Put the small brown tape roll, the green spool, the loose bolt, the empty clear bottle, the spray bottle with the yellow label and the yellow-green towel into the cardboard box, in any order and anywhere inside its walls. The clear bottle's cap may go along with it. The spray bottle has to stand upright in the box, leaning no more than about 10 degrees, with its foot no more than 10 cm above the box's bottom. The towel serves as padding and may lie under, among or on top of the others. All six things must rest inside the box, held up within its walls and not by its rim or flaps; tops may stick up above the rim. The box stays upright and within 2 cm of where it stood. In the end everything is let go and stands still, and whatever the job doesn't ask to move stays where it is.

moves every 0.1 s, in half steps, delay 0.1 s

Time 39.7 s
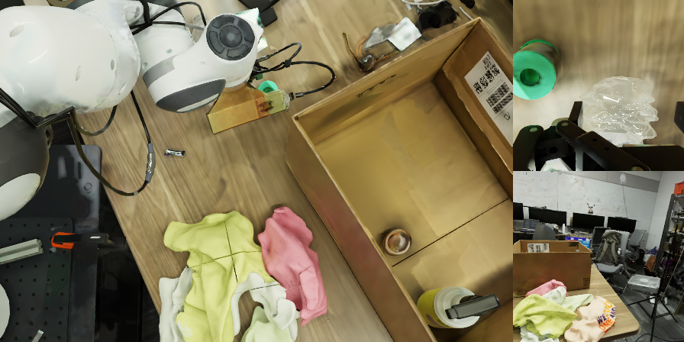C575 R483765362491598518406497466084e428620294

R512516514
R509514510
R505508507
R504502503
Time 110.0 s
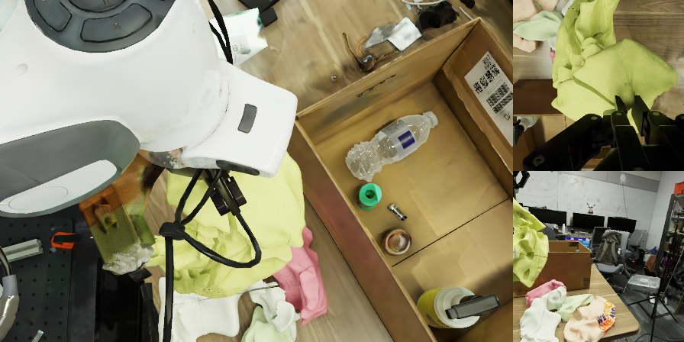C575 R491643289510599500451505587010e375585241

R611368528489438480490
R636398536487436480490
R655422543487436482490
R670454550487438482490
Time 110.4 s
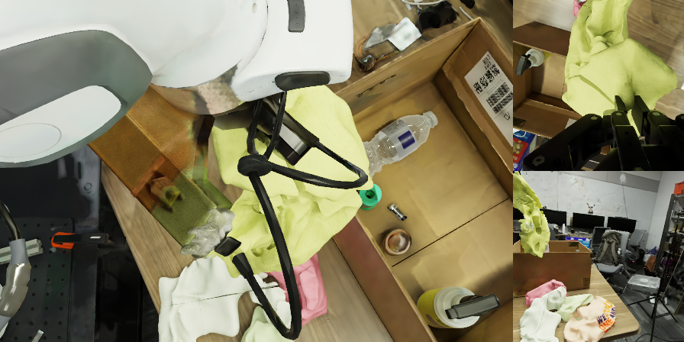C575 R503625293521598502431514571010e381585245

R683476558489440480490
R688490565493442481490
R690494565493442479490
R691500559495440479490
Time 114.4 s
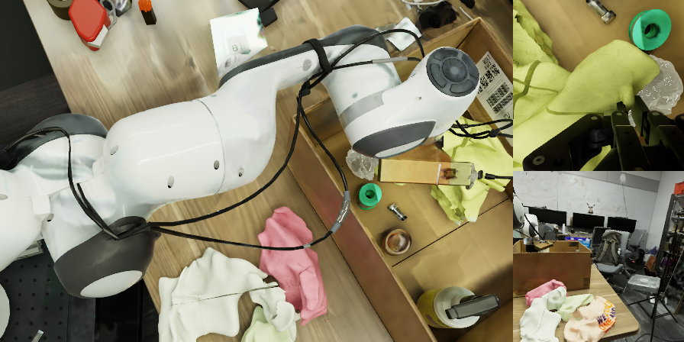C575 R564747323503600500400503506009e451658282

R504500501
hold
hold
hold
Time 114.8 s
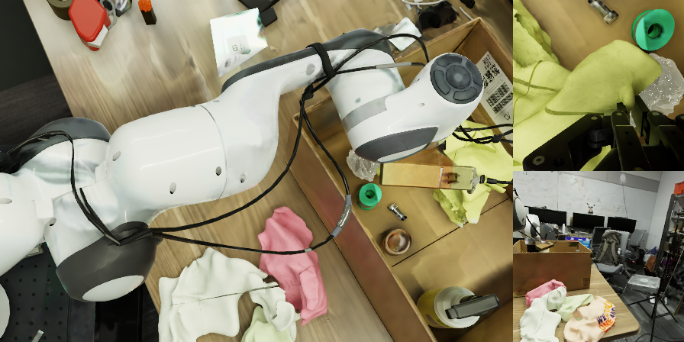C575 R565747323503600501400503507009e452658281

hold
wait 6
R498500500500500500524
R498500500500500500524
R498500500500500500524
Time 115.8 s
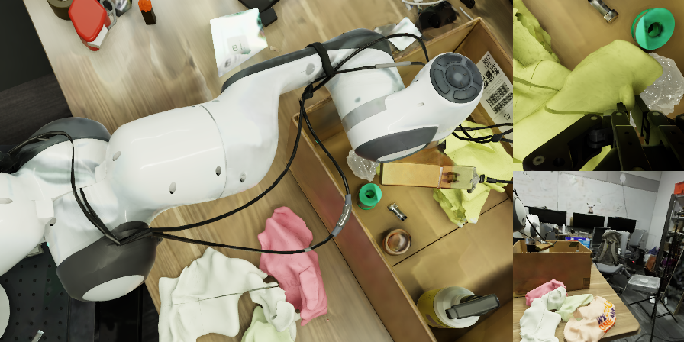C575 R565748324503600501400503507014e452659281

R498500500500500500515
R498500498500500500507
hold
hold
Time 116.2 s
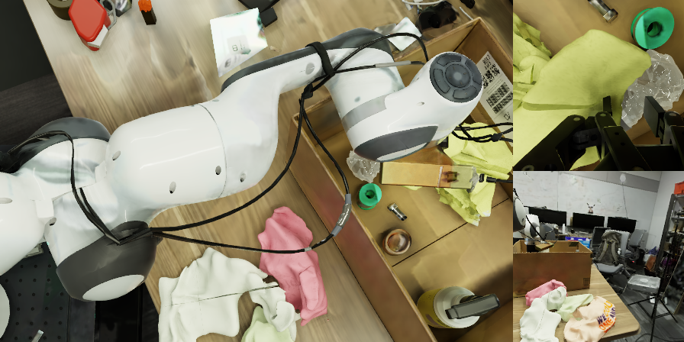C575 R564748324503600501400503507033e452659282

hold
hold
hold
hold
hold
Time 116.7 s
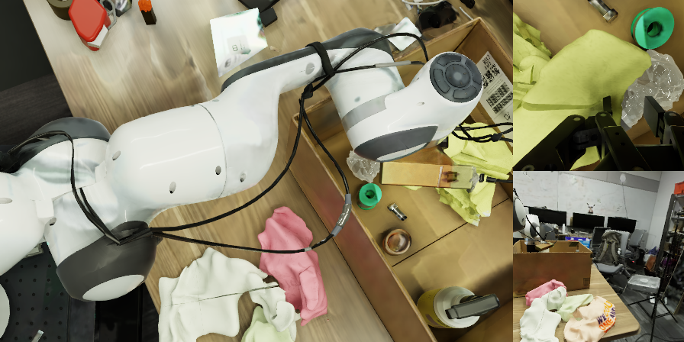C575 R564748324503600501400503507033e452658282

R496474497
R496448497
R492402497
R488366496
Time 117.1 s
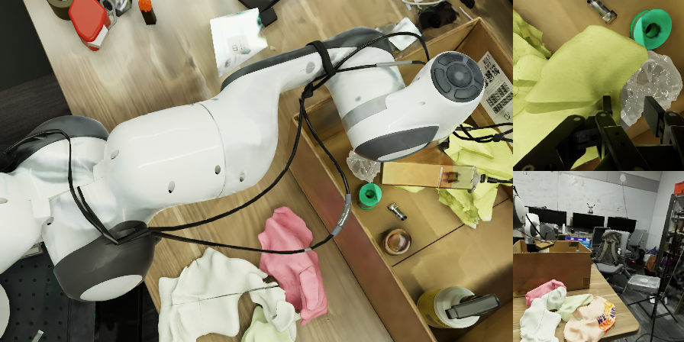C575 R565745323503600501400503508033e451656281

R479336494
R469322491
R464318486495498505500
R462320484495498505500
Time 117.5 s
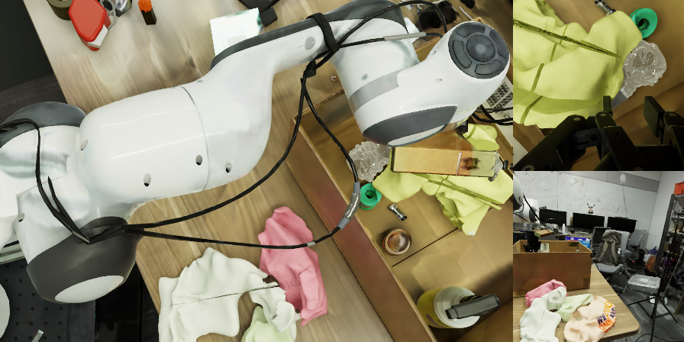C575 R565723324505600503400505508033e449643281

R453336476493502505500
R444350469493506505500
R437384463493528505512
R431412460493548507512
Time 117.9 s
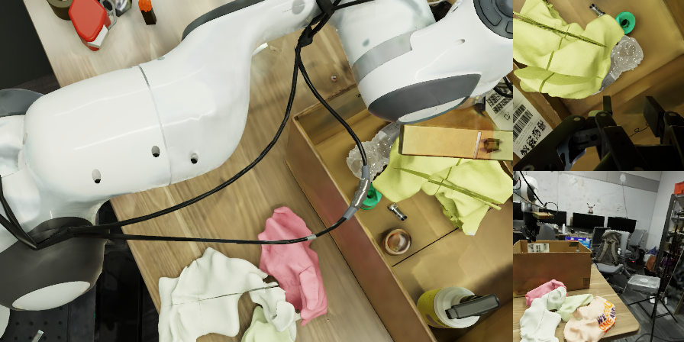C575 R561700323505600505400504508033e445632279

R424436457493562507519
R418450458492568509510
R414456458495570507519
R412456457495572505511
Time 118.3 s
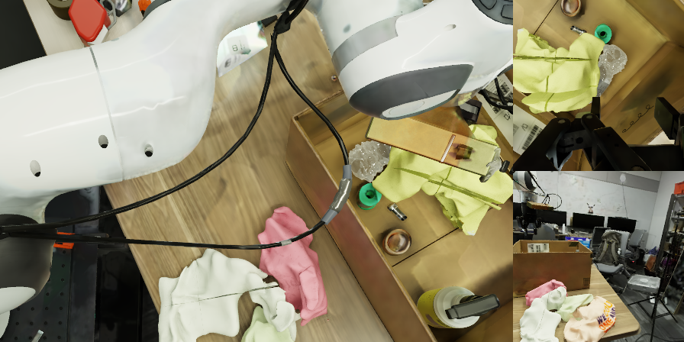C575 R554688318503600503406502534053e438619277

R412454457495572503519
R414454458496572501512
R419458463496566501517
R427460466496560499510
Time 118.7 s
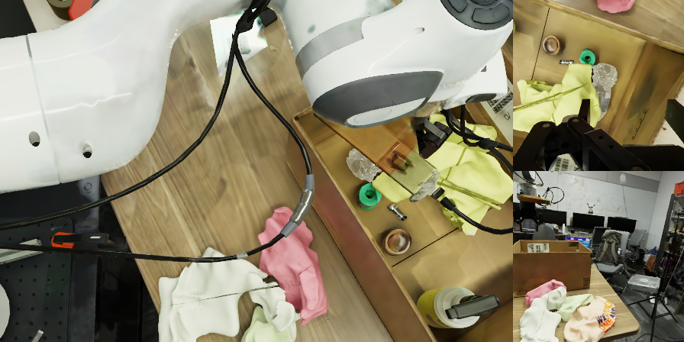C575 R541682312499600501428499569072e427607274

R444468473496548499510
R457474477494536497500
R474482484494522497500
R487488490493512495500
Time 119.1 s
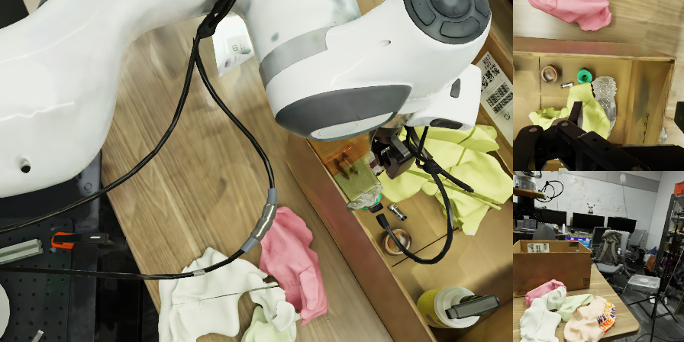C575 R533678309498600503447496585084e420600271

R499490494493506495500
R505490497493502495500
R507488497493500495500
R507488497493500495500
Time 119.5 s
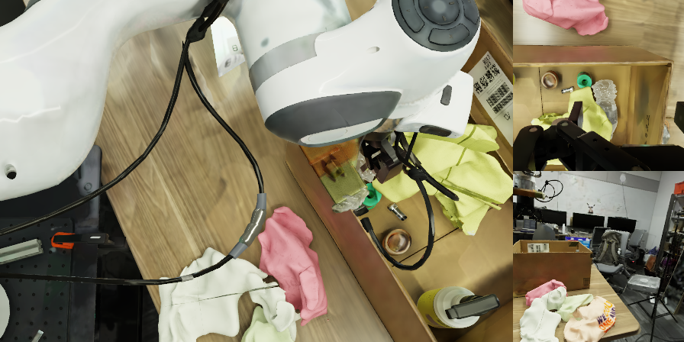C575 R531678308498600503450496586084e418599270

R507488497493500495500
R504490499494500497500
R504494499
R504498499
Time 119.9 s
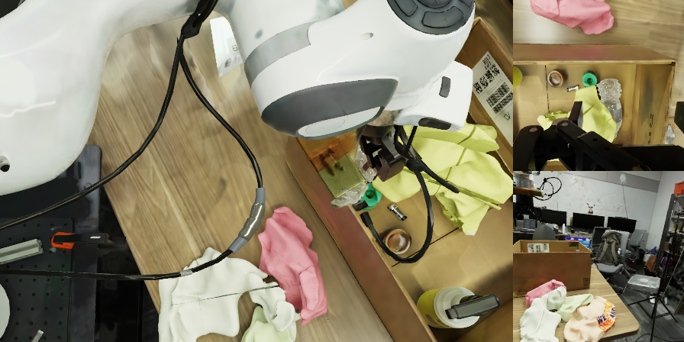C575 R531677308500600500450500586084e417598270

R504500499
hold
hold
hold
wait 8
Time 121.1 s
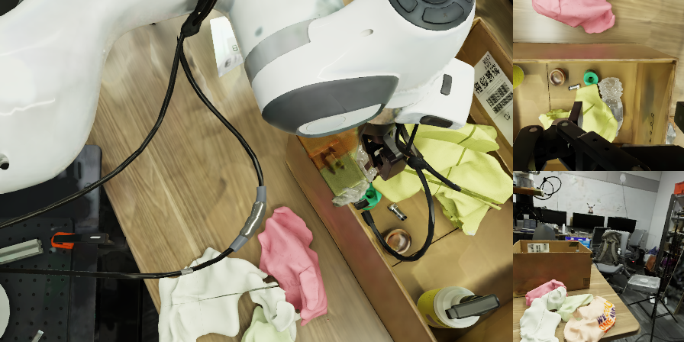C575 R532677308500600500450500586084e417598271

hold
hold
hold
hold
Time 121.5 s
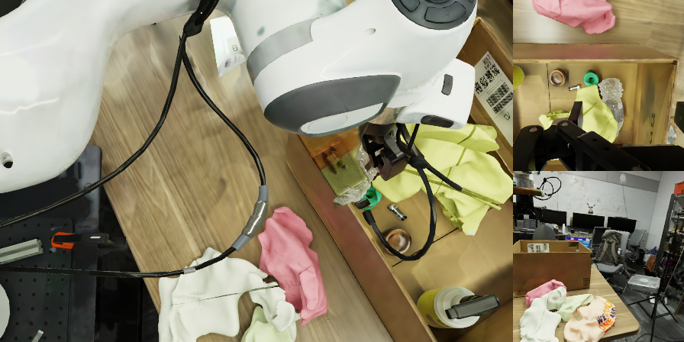C575 R532677308500600499450501586084e418599271

hold
hold
hold
hold
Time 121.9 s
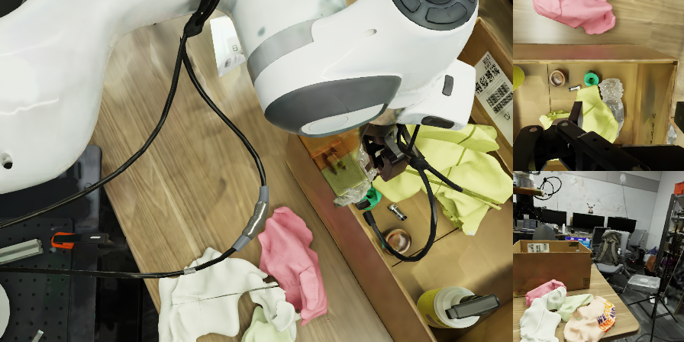C575 R532677307500600499450501587084e418599271

hold
hold
hold
hold
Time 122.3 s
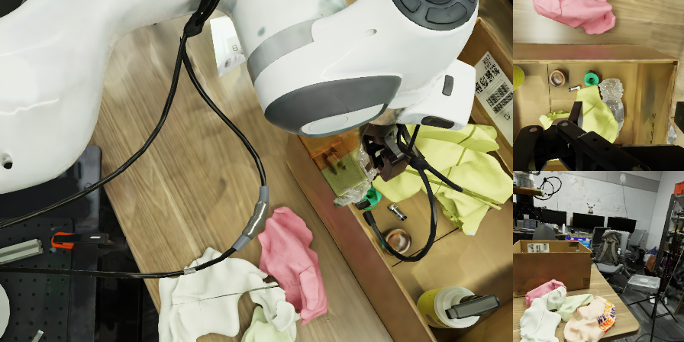C575 R532677307500600499450501587084e418599271

hold
hold
hold
hold
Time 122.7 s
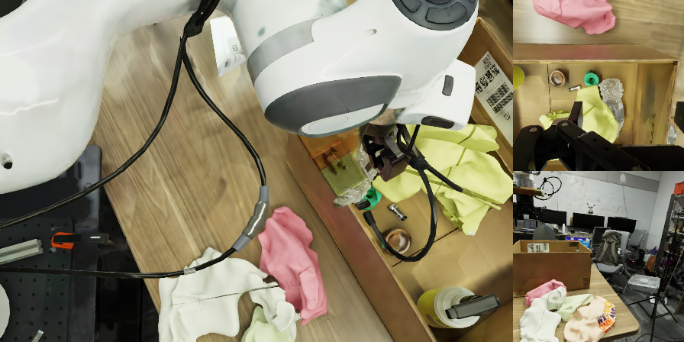C575 R532677307500600499450501587084e418599271

done
